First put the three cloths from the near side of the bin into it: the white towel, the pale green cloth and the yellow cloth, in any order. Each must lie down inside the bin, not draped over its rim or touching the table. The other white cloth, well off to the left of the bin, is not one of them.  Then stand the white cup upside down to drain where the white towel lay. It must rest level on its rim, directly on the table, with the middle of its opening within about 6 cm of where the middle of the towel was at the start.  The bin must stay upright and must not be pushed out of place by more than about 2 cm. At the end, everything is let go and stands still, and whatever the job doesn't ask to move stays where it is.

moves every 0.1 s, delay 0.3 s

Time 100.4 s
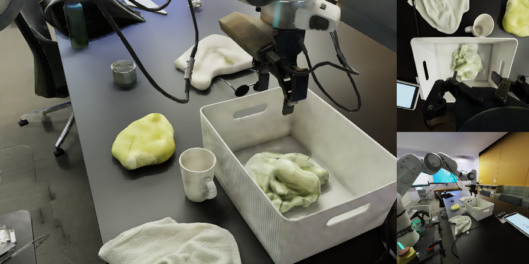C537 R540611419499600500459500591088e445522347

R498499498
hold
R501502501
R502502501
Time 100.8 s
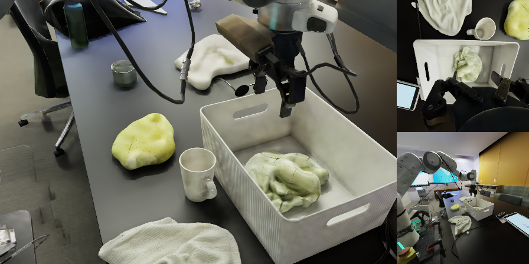C537 R538610417499600499457500590088e445520346

R502502501
R502501501
R502501501
R502501501
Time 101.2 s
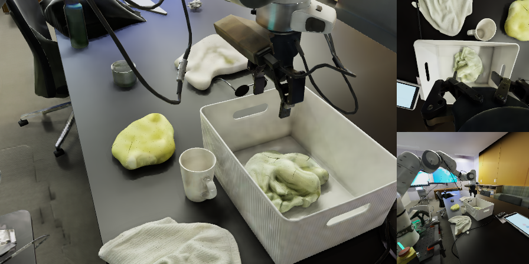C537 R538611417500600499457500590088e444519345

R502501501
R502501501
R501501500e500500499
R500504495e499496496
R497508487501501500500e497491492
R492514477e495484485
R484518466e491476478
R475519457501501502500e486468472
R464519451e481463466
R455519447502499502500e476459462
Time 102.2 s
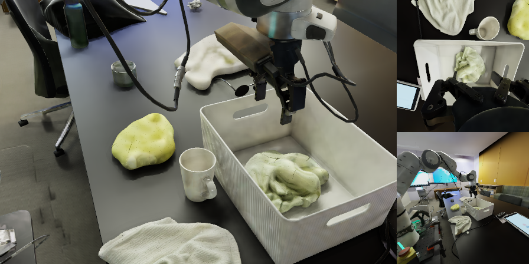C537 R538616411500600499458501591088e443517343

R446520443502498501500e471457459
R438520440502498501500e466457458
R432520438501497501500e463459458
R428519437501497500500e460461459
